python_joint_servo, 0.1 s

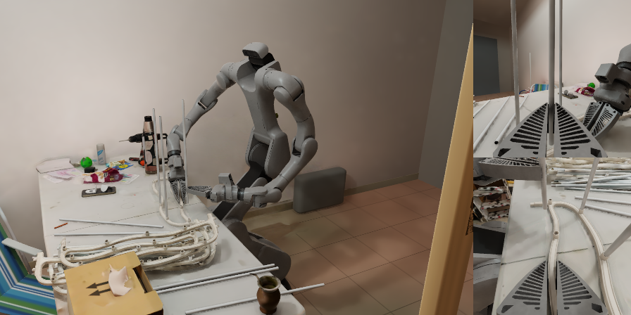R joints -92 -61 -17 -106 17 -7 40, 198 -150 19, 23 66 -71, 94 -33 0, 15. L joints 103 3 2 -83 -1 -40 -45, 215 -18 131, 67 -74 0, -74 -67 -1, 9. Base. Camera 1038 1577 941, -53 -78 -34, -83 56 0
right.servo_j([-1.599, -1.061, -0.301, -1.849, 0.297, -0.126, 0.701])
right.gripper.move(0.015)
left.servo_j([1.793, 0.051, 0.043, -1.457, -0.013, -0.692, -0.779])
left.gripper.move(0.009)
base.move(0.000, 0.000, 0.000)

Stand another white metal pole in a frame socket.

right.gripper.move(0.008)
left.servo_j([1.759, 0.002, 0.085, -1.414, 0.064, -0.694, -0.731])
left.gripper.move(0.000)
